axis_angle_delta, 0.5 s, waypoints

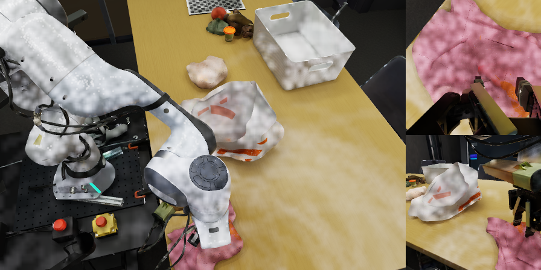R 354 -337 88, 0 -1 -100, 73 69 -1, 44. Camera 296 -565 879, 12 57 -82, 98 -20 0

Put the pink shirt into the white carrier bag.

position: -0.3 0.4 -0.5; rotation: 0.37 -0.47 0.80 1.1; gripper: 0.0
